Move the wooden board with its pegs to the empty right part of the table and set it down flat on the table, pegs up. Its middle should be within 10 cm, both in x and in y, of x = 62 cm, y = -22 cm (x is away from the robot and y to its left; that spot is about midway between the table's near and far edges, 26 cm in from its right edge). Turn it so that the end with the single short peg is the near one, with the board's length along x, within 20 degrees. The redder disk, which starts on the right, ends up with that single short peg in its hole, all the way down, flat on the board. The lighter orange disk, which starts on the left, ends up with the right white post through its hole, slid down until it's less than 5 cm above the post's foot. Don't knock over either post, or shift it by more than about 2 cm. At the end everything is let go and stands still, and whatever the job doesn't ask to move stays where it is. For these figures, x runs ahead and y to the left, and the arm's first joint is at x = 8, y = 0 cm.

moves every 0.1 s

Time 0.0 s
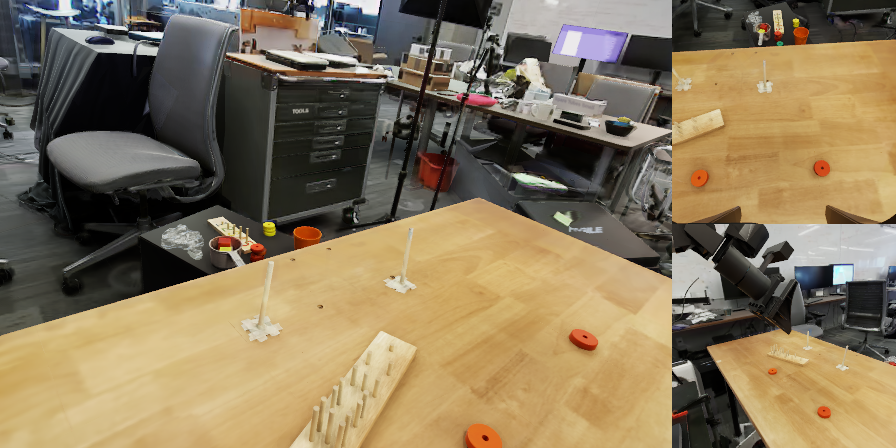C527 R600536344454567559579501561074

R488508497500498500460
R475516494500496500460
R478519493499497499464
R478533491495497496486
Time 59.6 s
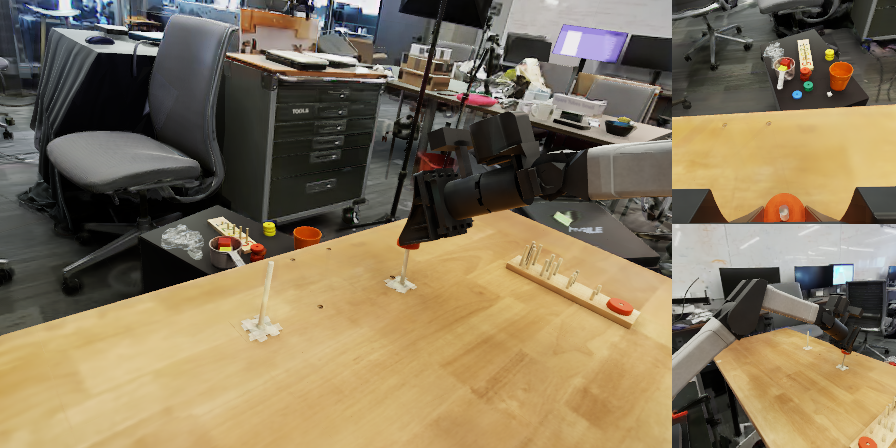C527 R540579400440556558574511566033

R502503498
R502503498499500499504
R502503498
R502503498
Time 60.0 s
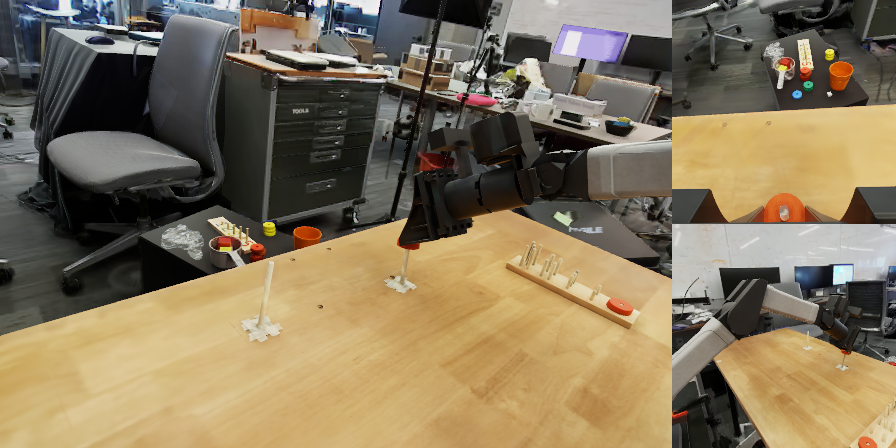C527 R540579400440556558574511566033

R502503498499500499490
R502503498
R502503498499500499504
R501502498
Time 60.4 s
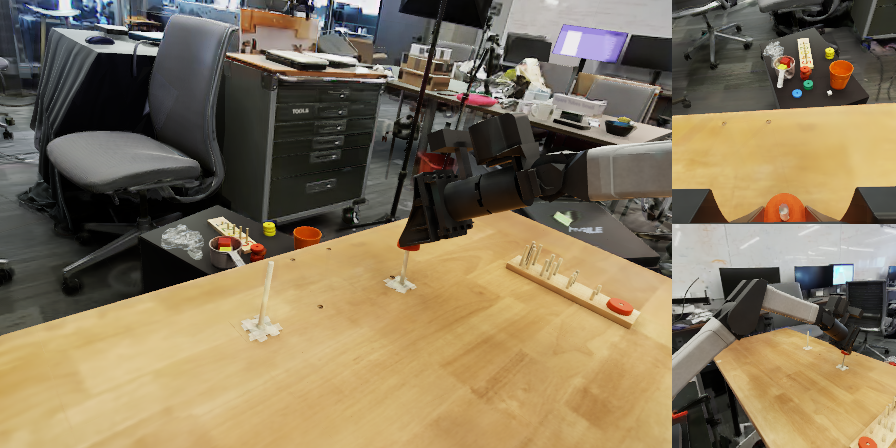C527 R540579400441556557574511566033

R501501499
R501500499499500499490
hold
R500500499499500499504
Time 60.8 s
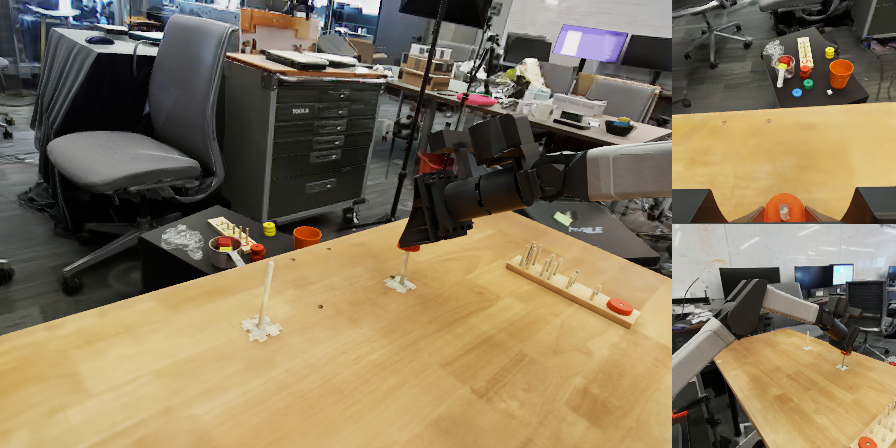C527 R540579400441556557574511566033

R501500499
hold
R500500500500500500490
hold
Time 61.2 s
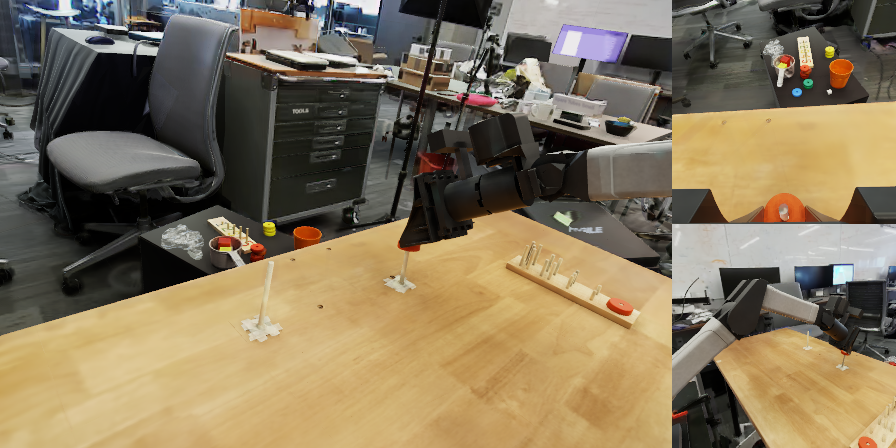C527 R540579400441557557574511566033

R500500500500500500504
hold
hold
R500500500500500500490
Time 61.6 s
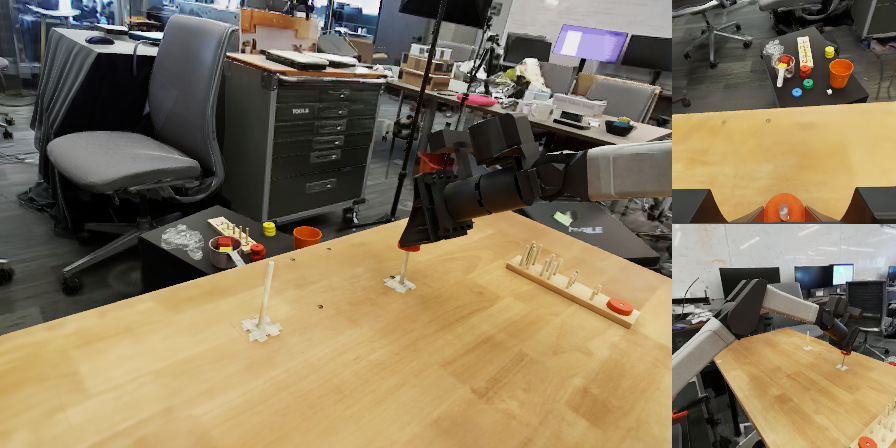C527 R540579400441557557574511566033

hold
R500501500500500500504
R500503499
R500506499
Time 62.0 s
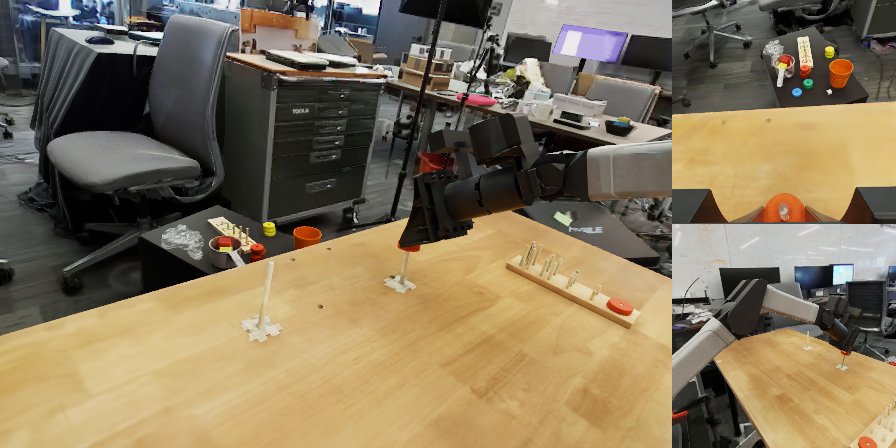C527 R540579400441557557574511566033

R500508498500500500490
R500511498
R500513497499500500504
R500514497
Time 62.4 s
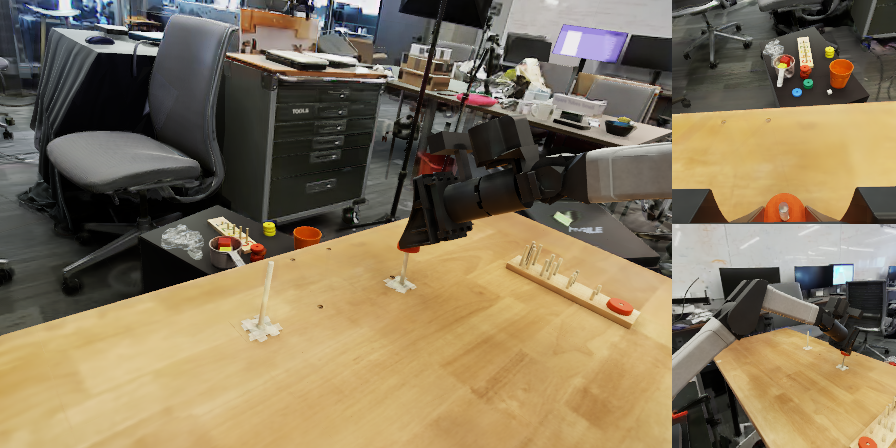C527 R540580400441556557574511566033

R500516496
R500518496499500499490
R500518496
R500519496499500499504
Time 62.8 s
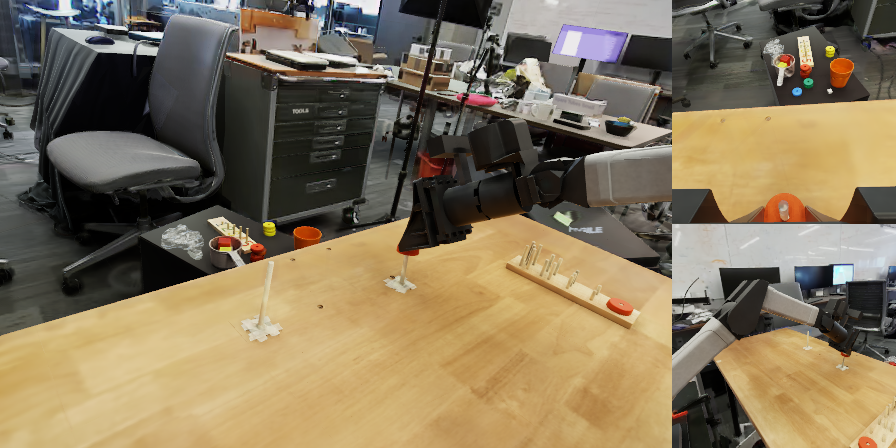C527 R540581400441556557574511566033

R500521496
R500521496
R500522495499500499490
R500523495
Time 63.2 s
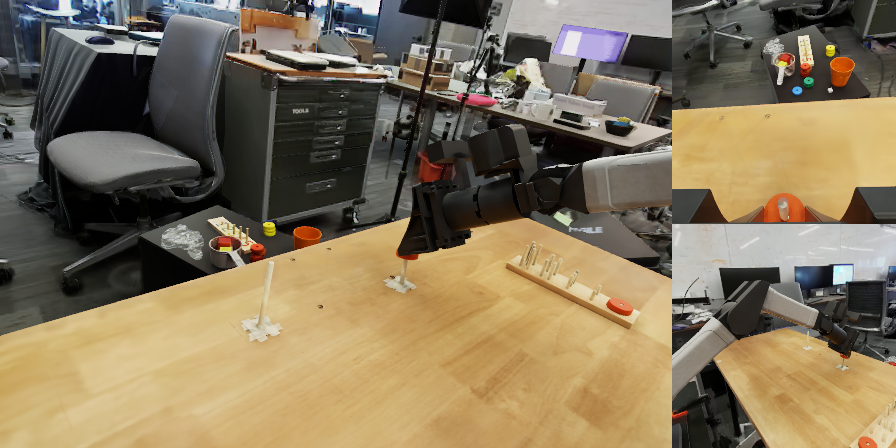C527 R540583399440556558574511566033

R500523495499500499504
R500524495
R500523495
R500522495498500499490
